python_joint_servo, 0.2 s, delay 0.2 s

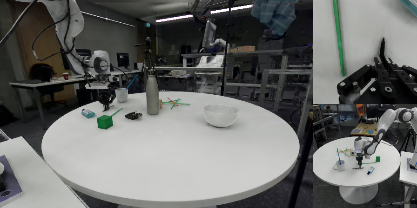R joints 17 40 8 -105 -6 144 3, 579 265 13, -2 0 -100, -43 90 1, 8. Camera 61 -568 304, 74 61 -28, 63 -78 -3
arm.servo_j([0.297, 0.702, 0.138, -1.835, -0.112, 2.514, 0.050])
arm.gripper.move(0.008)

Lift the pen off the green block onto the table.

arm.servo_j([0.315, 0.701, 0.127, -1.835, -0.115, 2.525, 0.058])
arm.gripper.move(0.000)
